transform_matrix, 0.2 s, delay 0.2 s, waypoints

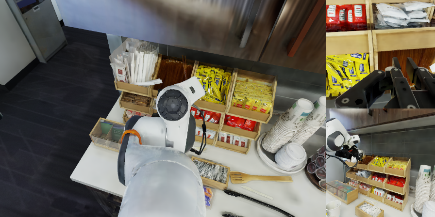R 664 159 361, 71 16 -68, -11 99 11, 18. Camera 128 22 947, 60 22 -77, 35 -94 1
matrix: -0.692 -0.114 0.712 0.664 0.003 0.987 0.160 0.159 -0.721 0.113 -0.683 0.361; gripper: 0.018

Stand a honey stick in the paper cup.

matrix: -0.689 -0.123 0.714 0.697 -0.012 0.987 0.158 0.159 -0.724 0.101 -0.682 0.361
